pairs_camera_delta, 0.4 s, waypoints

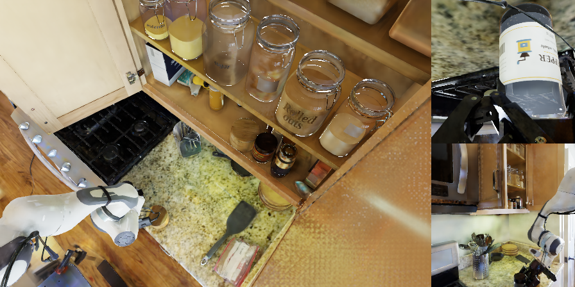R -390 216 1312, -23 -33 92, -95 26 -15, 59. Camera 1361, 1 -46 -89

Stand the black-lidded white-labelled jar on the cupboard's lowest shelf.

position x=-1 y=-20 z=-43 rotation rx=+0.4 ry=-0.1 rz=-0.2 grip=-40
